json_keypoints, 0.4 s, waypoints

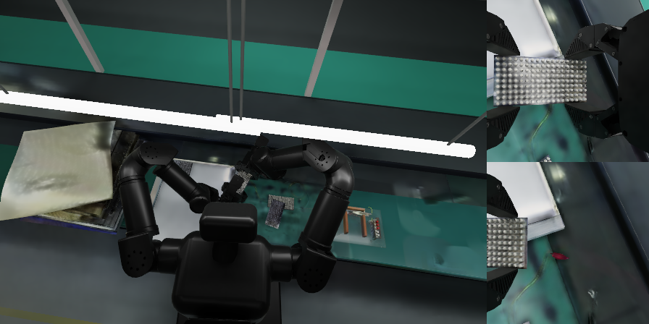R 458 -49 150, 25 13 -96, -41 -89 -22, 67. L 380 -6 126, 64 -11 -76, -42 -88 -22, 67. Camera -147 -40 1260, 52 0 -86, 5 -100 2
{"right": {"points": [427.4, -64.0, 265.3, 475.3, -10.0, 160.0, 439.8, -87.5, 140.4]}, "left": {"points": [303.3, 7.1, 217.3, 361.8, -45.0, 116.4, 398.4, 32.1, 135.8]}}

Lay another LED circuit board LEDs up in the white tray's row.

{"right": {"points": [427.5, -64.0, 265.4, 480.7, 1.9, 163.0, 434.4, -99.4, 137.5]}, "left": {"points": [303.9, 7.0, 217.2, 365.0, -39.9, 117.5, 396.6, 27.5, 134.4]}}
